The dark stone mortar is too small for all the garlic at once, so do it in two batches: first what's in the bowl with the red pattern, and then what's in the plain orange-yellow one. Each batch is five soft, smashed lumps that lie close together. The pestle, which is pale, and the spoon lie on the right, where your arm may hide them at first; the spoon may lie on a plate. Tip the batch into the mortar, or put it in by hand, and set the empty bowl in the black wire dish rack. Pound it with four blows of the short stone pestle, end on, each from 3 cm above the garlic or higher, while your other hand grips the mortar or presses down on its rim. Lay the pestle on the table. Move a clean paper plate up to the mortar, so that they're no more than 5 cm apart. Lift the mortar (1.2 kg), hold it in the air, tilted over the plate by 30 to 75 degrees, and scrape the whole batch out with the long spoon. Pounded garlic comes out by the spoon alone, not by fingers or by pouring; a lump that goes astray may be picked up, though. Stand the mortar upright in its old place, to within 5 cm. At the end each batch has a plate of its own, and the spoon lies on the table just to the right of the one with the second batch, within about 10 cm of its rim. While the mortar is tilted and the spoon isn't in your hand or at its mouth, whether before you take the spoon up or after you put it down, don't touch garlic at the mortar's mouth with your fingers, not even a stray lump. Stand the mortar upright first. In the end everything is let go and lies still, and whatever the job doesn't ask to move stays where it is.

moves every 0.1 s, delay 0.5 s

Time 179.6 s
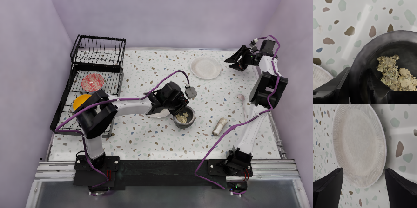C561 R605717440444554563564576491052 L535717366569564533543500410019

R500541503
R500536504
R495535504
R490534503
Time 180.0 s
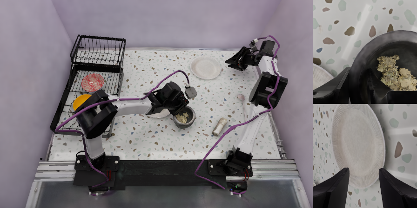C561 R605719440444554563564576491038 L535717366569564533543500410019

R486530502497500501500
R482526502497500502500
R481521502497500502500
R486518502497500502500
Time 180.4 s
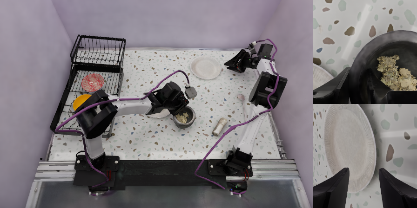C561 R605723441445553565565576493038 L535717366569564533543500410019

R490513503
R492510503
R490510503
R488510503
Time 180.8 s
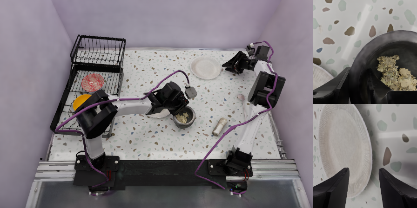C561 R602727441445553564565576493038 L535717366569564533543500410019

R487509502
R490508502
R495506501
R497505501
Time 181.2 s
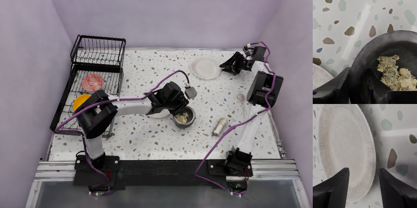C561 R599728441445554564565576492038 L535717366569564533543500410019

R498505501
R498505501
R498504501
R498505501
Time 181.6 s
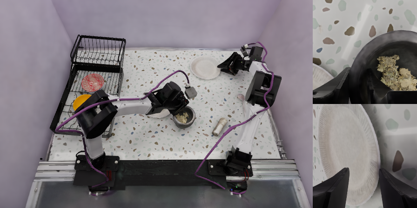C561 R597729442444554563565576492038 L535717366569564533543500410019

R498505500
R498505500
R498505500
R498504500
